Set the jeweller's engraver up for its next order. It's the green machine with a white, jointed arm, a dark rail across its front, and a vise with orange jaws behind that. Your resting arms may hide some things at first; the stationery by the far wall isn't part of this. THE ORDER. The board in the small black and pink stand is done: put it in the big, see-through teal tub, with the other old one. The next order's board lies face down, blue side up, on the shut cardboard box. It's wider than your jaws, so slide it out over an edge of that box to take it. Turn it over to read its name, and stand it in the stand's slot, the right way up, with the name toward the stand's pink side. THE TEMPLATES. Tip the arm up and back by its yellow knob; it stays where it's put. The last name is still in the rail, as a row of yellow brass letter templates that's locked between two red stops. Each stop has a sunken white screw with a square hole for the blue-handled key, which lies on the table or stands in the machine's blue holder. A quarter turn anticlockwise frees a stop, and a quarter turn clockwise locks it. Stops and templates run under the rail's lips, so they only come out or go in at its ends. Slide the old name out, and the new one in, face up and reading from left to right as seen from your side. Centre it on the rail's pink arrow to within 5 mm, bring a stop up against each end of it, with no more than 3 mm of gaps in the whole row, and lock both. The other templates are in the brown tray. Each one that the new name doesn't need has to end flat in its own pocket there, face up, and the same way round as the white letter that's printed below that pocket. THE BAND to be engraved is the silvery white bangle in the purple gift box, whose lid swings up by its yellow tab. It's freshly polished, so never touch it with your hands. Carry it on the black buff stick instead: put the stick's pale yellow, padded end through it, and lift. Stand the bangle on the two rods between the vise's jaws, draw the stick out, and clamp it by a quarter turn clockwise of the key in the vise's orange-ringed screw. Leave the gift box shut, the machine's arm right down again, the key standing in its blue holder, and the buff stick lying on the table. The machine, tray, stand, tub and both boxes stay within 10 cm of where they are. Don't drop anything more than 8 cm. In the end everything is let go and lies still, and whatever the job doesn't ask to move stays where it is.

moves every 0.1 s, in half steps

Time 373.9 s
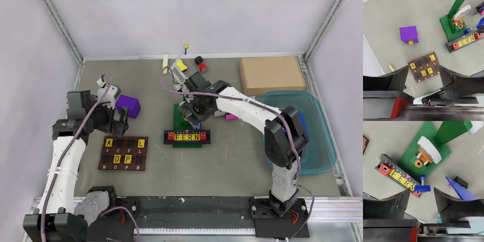C561 R513715370473592528574501568072 L439691358529571564591500459091

R497500505
R497500503
R497496503
R498494501
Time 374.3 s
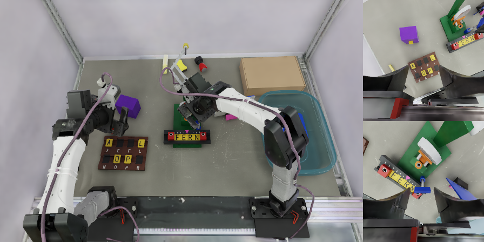C561 R513716371473592529574501568072 L439691358529571564591500459091

R500494502
R500494502
R500494500
R500494500
R500494500
R500496500
